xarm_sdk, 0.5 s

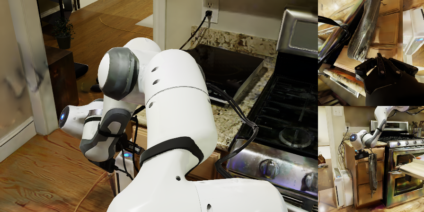R 656 223 -131, 44 -60 -67, 62 74 -26, 0. Camera -376 -14 726, 83 15 -53, 18 -98 0
arm.set_servo_cartesian([656.3, 222.8, -131.4, -158.9, 44.2, 155.1])
arm.set_gripper_position(0)

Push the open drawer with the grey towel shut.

arm.set_servo_cartesian([685.1, 217.5, -130.4, -158.6, 44.4, 156.7])
arm.set_gripper_position(1)
